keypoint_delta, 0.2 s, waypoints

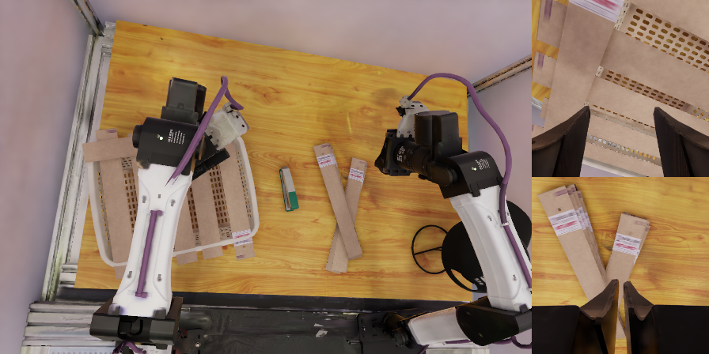R 417 669 139, 0 92 39, 100 -1 3, 4. L -48 659 131, 15 97 19, 57 8 -82, 57. Camera 827, 19 97 14, 98 -19 0

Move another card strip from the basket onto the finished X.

R500500500496500500505500500 L466509509502499479515503497
